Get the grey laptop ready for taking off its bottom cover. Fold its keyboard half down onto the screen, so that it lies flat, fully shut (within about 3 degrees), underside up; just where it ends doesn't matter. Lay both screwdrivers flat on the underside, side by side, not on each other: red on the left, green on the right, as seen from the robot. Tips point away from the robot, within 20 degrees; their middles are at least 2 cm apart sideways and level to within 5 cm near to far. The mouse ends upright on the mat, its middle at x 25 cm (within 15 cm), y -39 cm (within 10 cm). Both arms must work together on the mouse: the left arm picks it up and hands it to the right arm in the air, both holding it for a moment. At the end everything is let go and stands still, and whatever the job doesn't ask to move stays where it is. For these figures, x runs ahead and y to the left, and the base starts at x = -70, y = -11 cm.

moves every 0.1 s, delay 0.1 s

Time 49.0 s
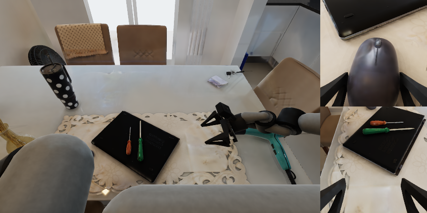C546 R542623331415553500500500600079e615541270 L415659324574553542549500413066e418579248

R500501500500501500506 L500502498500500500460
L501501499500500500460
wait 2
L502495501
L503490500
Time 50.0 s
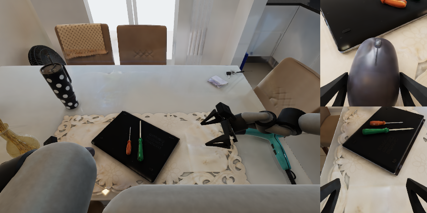C546 R542623331415553500500500600088e615541270 L419650324575552540546500411066e412567247

L526462501499506501490
L533471501500507501490
L546482503500507500490
L555488507501508500490
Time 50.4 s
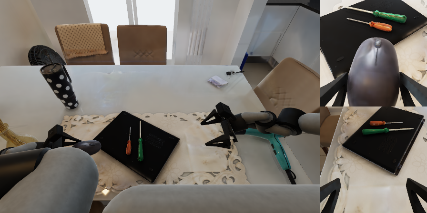C546 R542623331415553500500500600088e615541270 L431637324578553533539499408066e408548251

L560493508500509501490
L563497508500508501490
L567495510502508500490
L568496509502508499490
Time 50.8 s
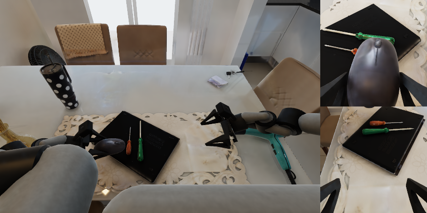C546 R542623331415553500500500600088e615541270 L455636326580555522528498404066e408549251

L568496510502508498490
L569495510502509498490e518569481
L571492510502509498490e525568489
L572493508501508497490
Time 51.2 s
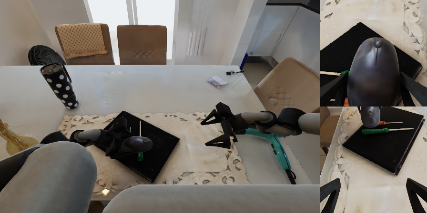C546 R542623331415553500500500600088e615541270 L481636329582556514517500401066e412568248

L570497504499509497490
L565489512502508498490
L551489513503506499490
L542493508501506499490
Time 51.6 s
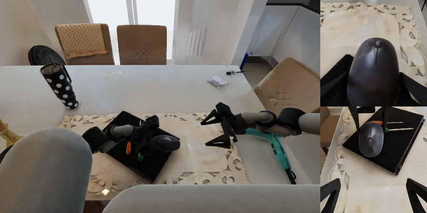C546 R542623331415553500500500600088e615541270 L505637330584554505507499400066e422584251

L526498506500504500490
L518497504e513511507
L508498502e507507502
L504499500
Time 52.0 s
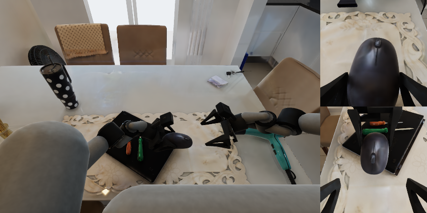C546 R542623331415553500500500600088e615541270 L518635333584554502502500400066e429589256

hold
L502499499
L502499499
hold
hold
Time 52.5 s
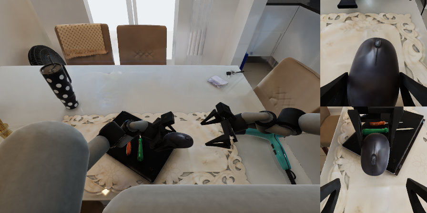C546 R542623331415553500500500600088e615541270 L518635333584554502502500400066e430590256

hold
hold
R497502500
R493505500500499501500
R483511501
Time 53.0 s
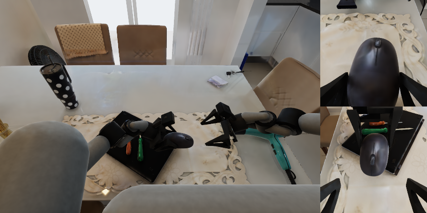C546 R542623331415553500501500600088e615542271 L519635333584554501502500400066e430590256

R473516501500497501500
R472518502
R473518502
R475517501
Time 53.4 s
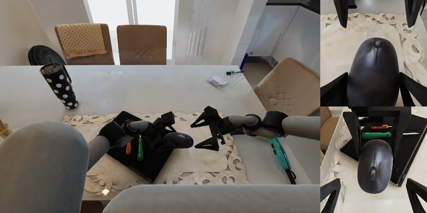C546 R533628331414551498498500600088e613547274 L519635333584554501502500400066e430590256

R476516500
R483512500
R488510499
R496507500
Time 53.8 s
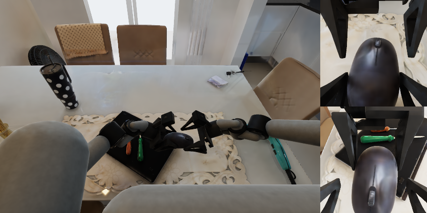C546 R523633331414551498498500600088e609553278 L519635333584554501502500400066e430590256

R499505500
R501504500
R501503500
R501503500
R501503500
R500502500
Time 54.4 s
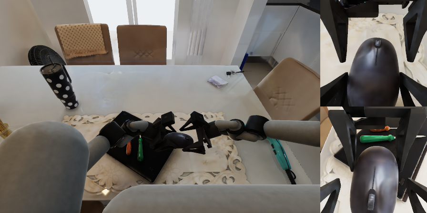C546 R523634331414551498498500600088e609554278 L519635333584554501502500400066e430590256

hold
hold
R501501500500500500460
R500501500500500500460
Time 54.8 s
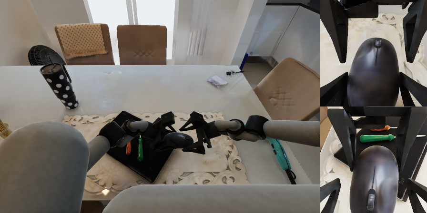C546 R523634331414551498498500600082e609554278 L519635333584554501502500400066e430590256

R500500500500500500460
R499499499500499500460
R500500500500500500460
R500500500500500500460
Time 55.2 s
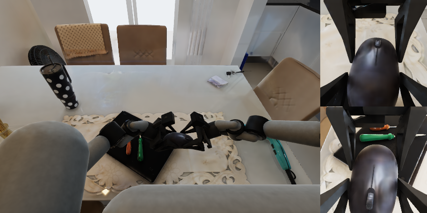C546 R523634331414552498498500600062e609554278 L519635332584554501501500400066e430590256

hold
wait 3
L500500500500501500525
L500500500500501500525
L500500500500500500522
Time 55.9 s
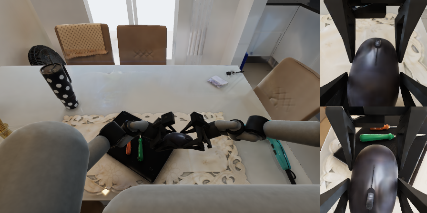C546 R523634331414552498498500600062e609554278 L519635332584554501501500400067e430590256

L499501500500500500505
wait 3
R504500500500501500490 L495498500
R510501500500502500490 L491495499
R523502501500506500490 L479486499
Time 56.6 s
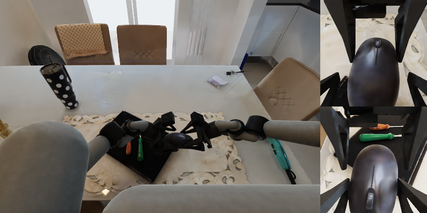C546 R523635331414552498498500600062e609554278 L519635332584554501501500400089e430590256

R533503501500508500490 L470479499
R548504502500512500490 L467479498
R556505501500514500490 L468481495
R558510501500515500490 L477487494
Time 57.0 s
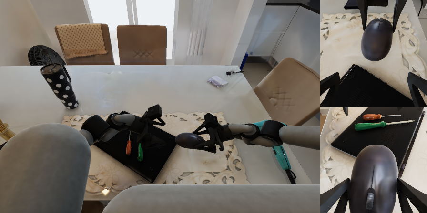C546 R538636332415552508510500600062e613551273 L506627334584554502502501400089e423583254

R555513502500515500490 L485493495
R542521502500512500490 L496497495
R530527502500509500490 L500498496
R516533500500506501490 L501498497
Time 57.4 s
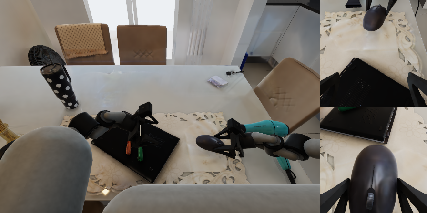C546 R556642332418553522526500597062e616550268 L500624333584554502502500400089e419579253

R505534500500504502490 L501498497
R498526501 L501498498
R496518500 L502498498
R497511501 Le497494503
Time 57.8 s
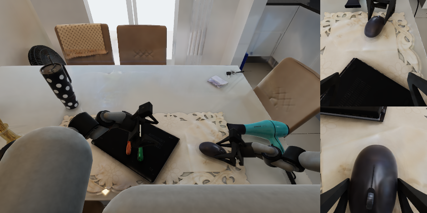C546 R561656331420554527533502594062e613560268 L501624333584554501502500400089e419579252

R498508503 Le497493503
R499503502
R498501500 L499499503
R499501498 L499500502
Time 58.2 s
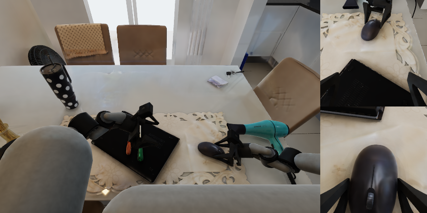C546 R561658333420553528533501594062e612563269 L501624332584554500501500400089e418578253

R500501498
R500501498
R499501498
R500501498
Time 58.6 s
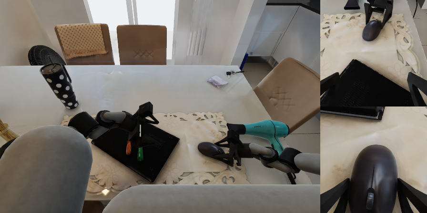C546 R561658333419552528533501594062e612563269 L501623332584554501501500400089e418577253

R500502499
hold
hold
hold
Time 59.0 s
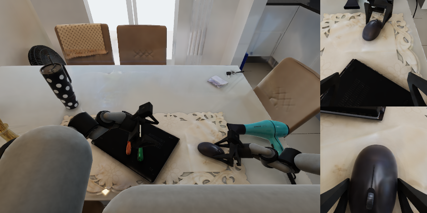C546 R561658333419552527533501595062e612564269 L501624332584554501501500400089e418577253

R500501499500501500529
R500501499500501500529
R500500500500501500525
R501498503501501499507
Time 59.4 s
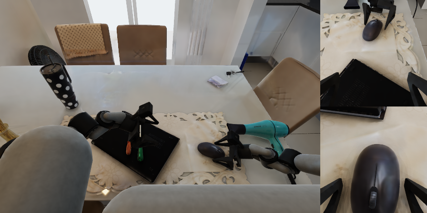C546 R561659332419552527533501595086e612564269 L501624332584554501501500400089e418577253

R501498503
R501499502
hold
R502494500
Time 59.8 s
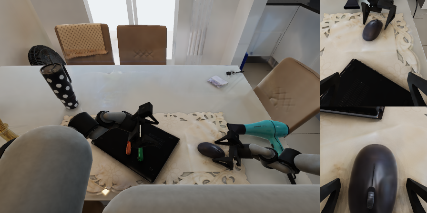C546 R561658333420552528533500594088e612563269 L501624332584554501501500400089e418577253

R503488500
R508474499
R512463498
R516457498
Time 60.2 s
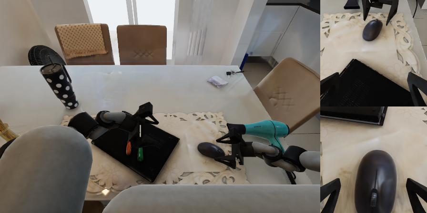C546 R561654332419552527533501595088e614559268 L501624332584554501501500400089e418577253

R516457499
R511469498
R507481498
R502493497
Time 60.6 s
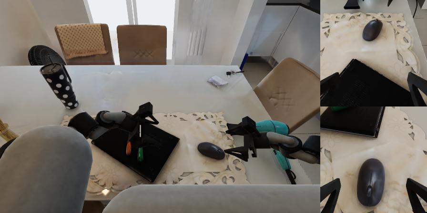C546 R567636332420553530534498594088e618545264 L501624332584554501501500400089e418577253

R499499496
R499501497
R499501497
R499501497
R499501497
R499501498
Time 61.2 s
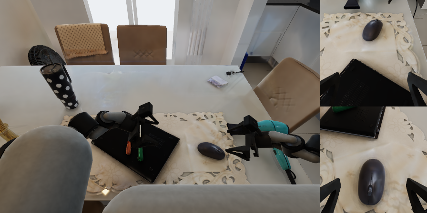C546 R567635331420553529534499594088e619543263 L501624332584554501501500400089e418577253

hold
hold
hold
hold
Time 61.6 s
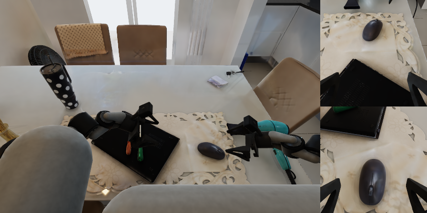C546 R567635331420553529533499594088e619543263 L501624332584554501501500400089e418577253

hold
hold
hold
hold
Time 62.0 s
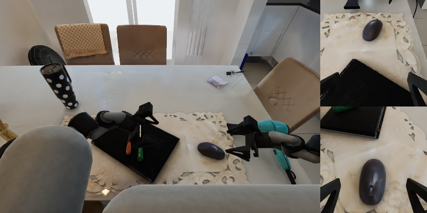C546 R567635331420553529533499594088e619543263 L501624332584554501501500400089e418577253

hold
hold
hold
hold
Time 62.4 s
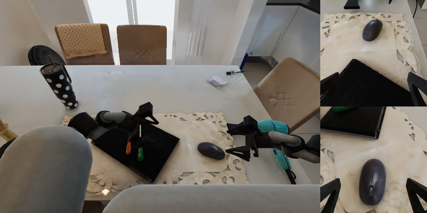C546 R567635331420553529533499594088e619543263 L501624332584554501501500400089e418577253

done
